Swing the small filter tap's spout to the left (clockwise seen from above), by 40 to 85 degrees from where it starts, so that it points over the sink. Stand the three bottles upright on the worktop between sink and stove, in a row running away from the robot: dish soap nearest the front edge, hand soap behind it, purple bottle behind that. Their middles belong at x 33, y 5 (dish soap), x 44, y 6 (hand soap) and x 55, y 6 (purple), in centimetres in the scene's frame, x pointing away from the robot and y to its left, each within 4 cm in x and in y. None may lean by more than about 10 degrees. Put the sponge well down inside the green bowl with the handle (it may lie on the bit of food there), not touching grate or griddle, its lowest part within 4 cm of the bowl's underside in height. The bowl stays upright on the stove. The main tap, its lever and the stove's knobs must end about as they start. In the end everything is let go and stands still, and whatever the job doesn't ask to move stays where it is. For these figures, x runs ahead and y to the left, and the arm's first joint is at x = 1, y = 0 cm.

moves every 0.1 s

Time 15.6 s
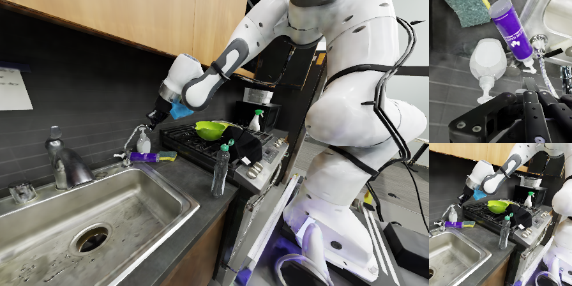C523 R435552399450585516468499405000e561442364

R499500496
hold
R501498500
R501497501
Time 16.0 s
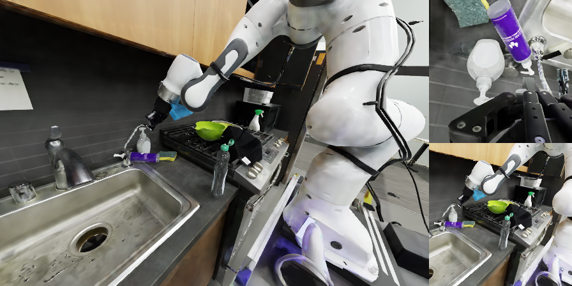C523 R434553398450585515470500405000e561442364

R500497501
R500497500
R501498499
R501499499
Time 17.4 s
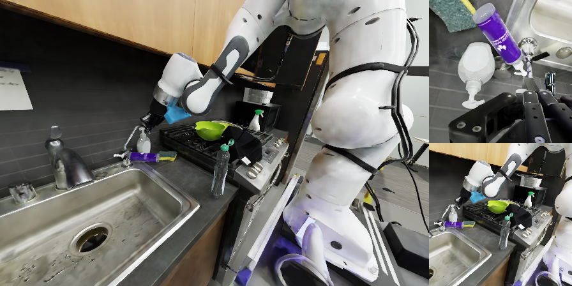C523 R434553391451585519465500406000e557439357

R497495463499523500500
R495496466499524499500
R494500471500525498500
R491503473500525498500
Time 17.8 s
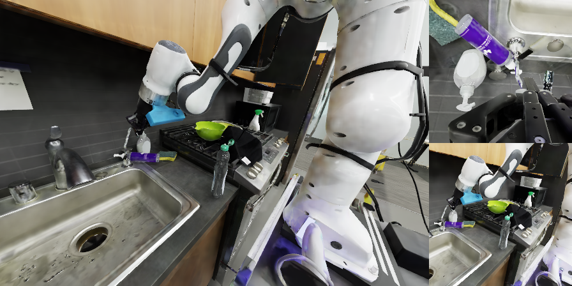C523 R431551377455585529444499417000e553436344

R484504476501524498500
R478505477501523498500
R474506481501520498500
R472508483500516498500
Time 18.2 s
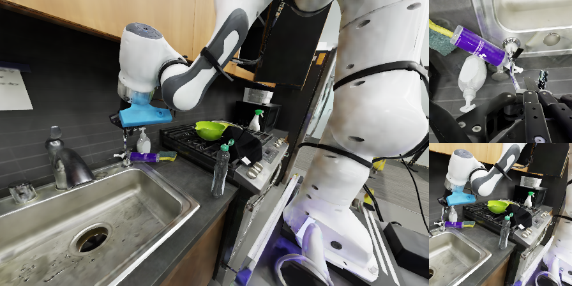C523 R428549370461584537430500429000e550435338

R473512487499511498500
R475516491499508498500
R482518496498506498500
R488518499498505497500
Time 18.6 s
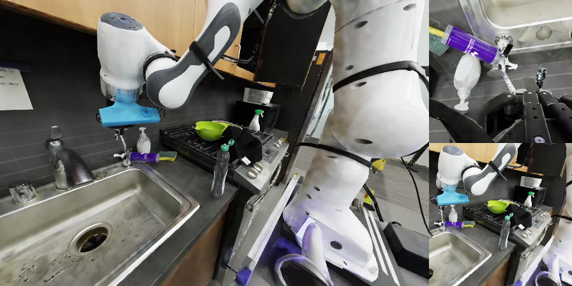C523 R422548366463584540425499434000e547437337

R492517501499504497500
R494516501499503497500
R495516500499503497500
R496515500499503497500
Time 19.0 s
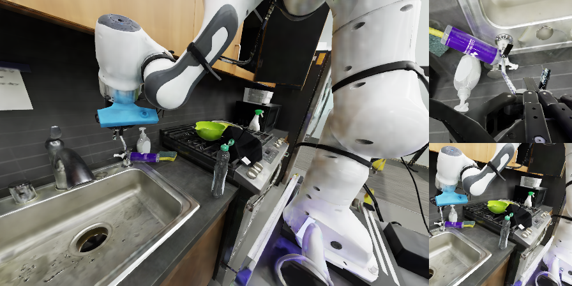C523 R421549366464584541424499435000e545438338

R496514499499503497500
R496510498
R497505498
R498501498
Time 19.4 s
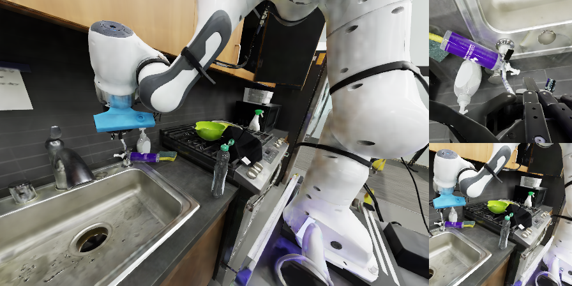C523 R420553366467585541423501436000e543440339

R500498498
R502497499
R503497499
R503498500
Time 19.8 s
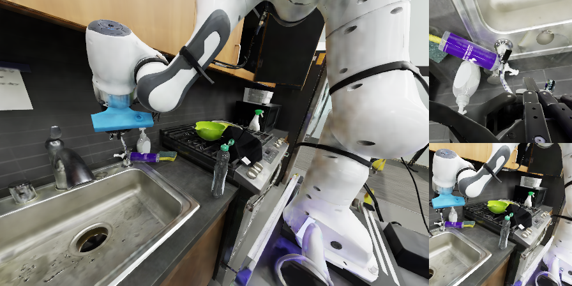C523 R419552366467585541422500437000e542440339

R503498501
R503498501
R503498501
R503498501
R503498501
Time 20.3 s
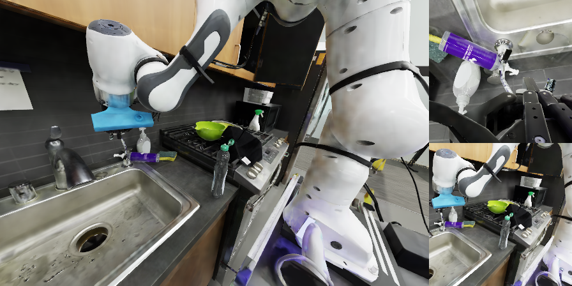C523 R419552366467585541422500437000e542440339

R503499500
R503499500
R503500499
R503501499
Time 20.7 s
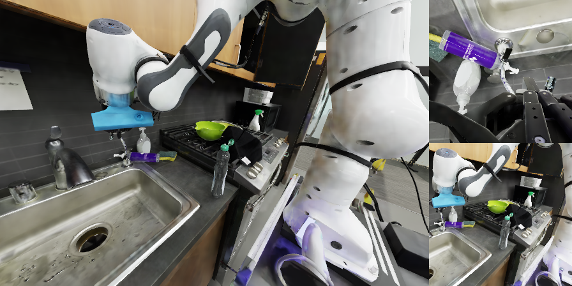C523 R419552366467585541422500437000e543440339

R503501499
R502501500
hold
hold
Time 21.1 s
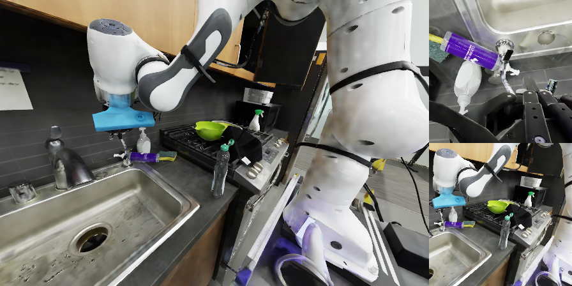C523 R420552366467585541423501437000e543440339

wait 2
R505495499
R510490498
R517484499500498500500
R522481500499496500500
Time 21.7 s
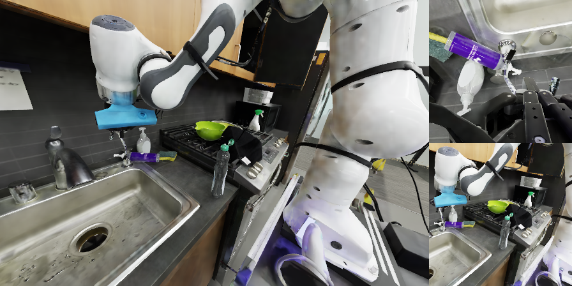C523 R422550366468585541423502436000e545438338

R522487510498489499500
R519494519497484499500
R514507536496475500500
R510517546496469500500
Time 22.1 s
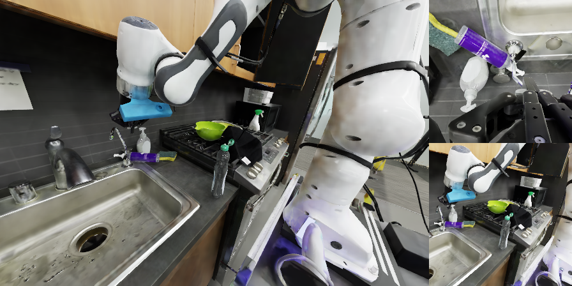C523 R429548373465587534435503424000e551435340

R504517537497475501500
R499521538497473503529
R492517524497479505529
R490520529496474506526
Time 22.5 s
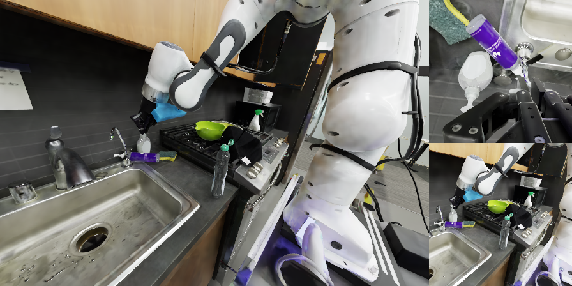C523 R433553386459588523455502411016e554437349

R489516526497478506517
R488515538497473509534
R485509532497480510526
R481508544497475513525
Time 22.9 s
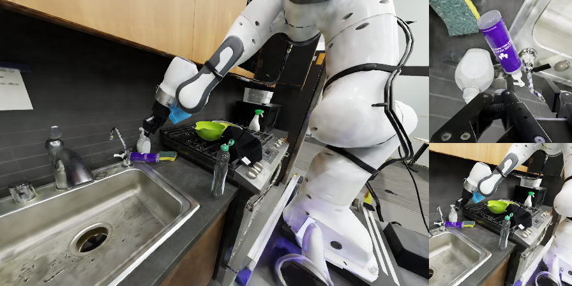C523 R435557393454588512475500403039e557442361

R476504556497470515531
R472501568497464518522
R468497576496465518513
R465494578495468519500
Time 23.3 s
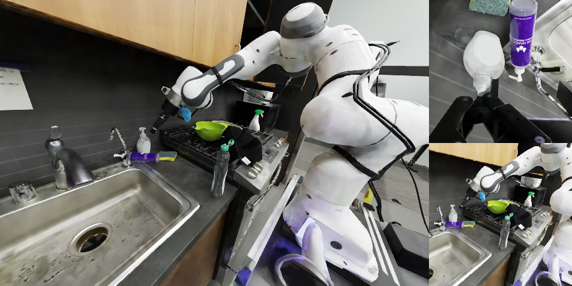C523 R433558410445583493514501401070e570460385

R464498563495475516500
R464503548495481513500
R466511529496489509500
R468516517497495506500
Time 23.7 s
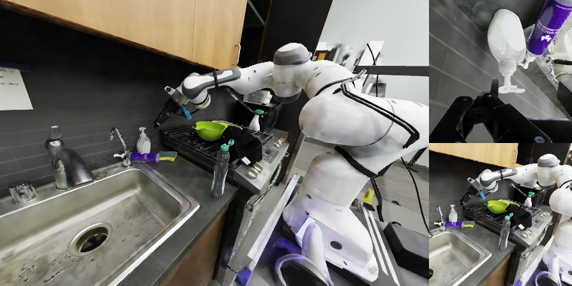C523 R428556422439577479534501406070e575479397

R475515512497499503500
R482512511
R489509513
R494507515
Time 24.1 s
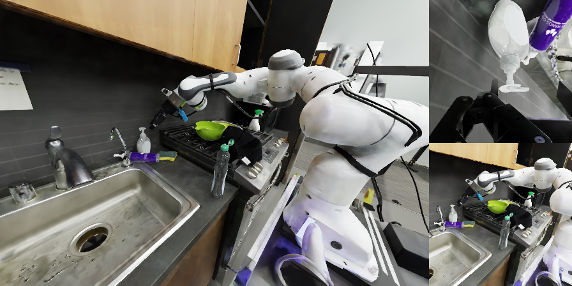C523 R423558421438574476537500407070e571484398

R495507515
R496507514
R496507512
R496507509
